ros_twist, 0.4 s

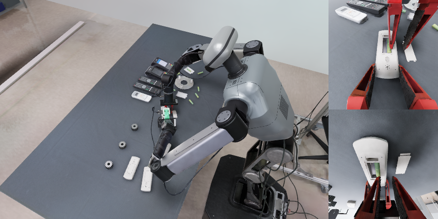R 370 -27 39, -14 24 -96, -88 -48 1, 21. L 368 23 14, 37 -68 -64, -88 -48 0, 49. Camera 25 835 1167, 26 -59 -76, -91 -40 0

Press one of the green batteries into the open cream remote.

right_twist: {linear: {x: 0.003, y: -0.003, z: 0.015}, angular: {x: 0.01, y: -0.01, z: 0.00}}
right_gripper: {position: 0.022}
left_twist: {linear: {x: 0.000, y: 0.000, z: 0.000}, angular: {x: 0.00, y: 0.00, z: 0.00}}
left_gripper: {position: 0.005}
